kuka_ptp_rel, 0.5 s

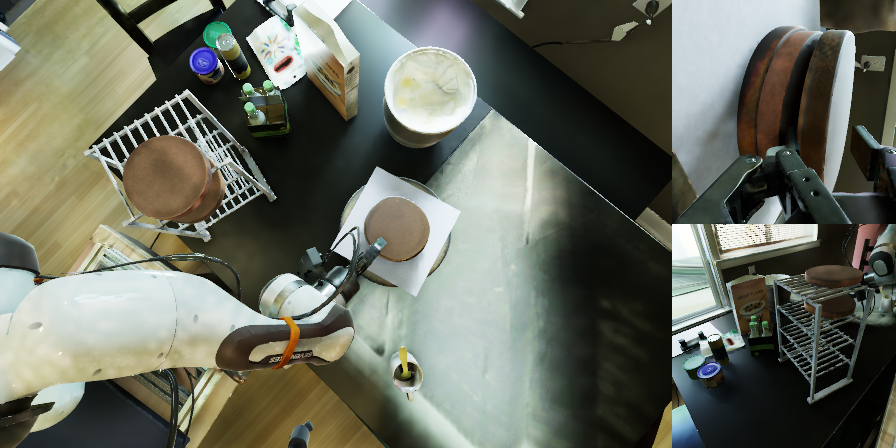R joints -26 26 -22 -130 131 132 -60, 494 -415 185, 87 -18 -47, 46 -9 88, 44. Camera 430 -375 968, 7 9 -99, 54 -84 -4

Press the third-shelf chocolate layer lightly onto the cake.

PTP_REL {A1 3.95, A2 -7.35, A3 0.21, A4 1.20, A5 -20.69, A6 18.82, A7 20.70}
GRIP(44.5)
